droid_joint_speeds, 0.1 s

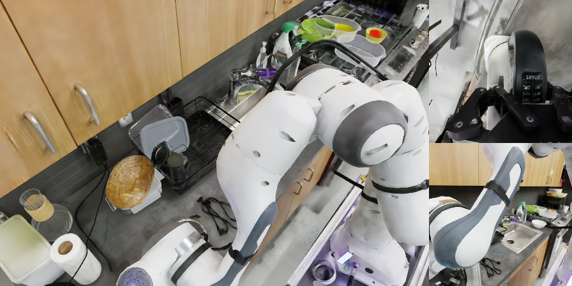R joints 32 28 27 -117 -38 122 149, 338 411 177, 15 -35 -93, 92 40 0, 61. Camera 86 558 1052, 42 -50 -76, -76 -64 0

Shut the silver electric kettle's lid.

[-0.08, -0.36, 0.15, 0.06, 0.30, -0.32, -0.24, 0.32]
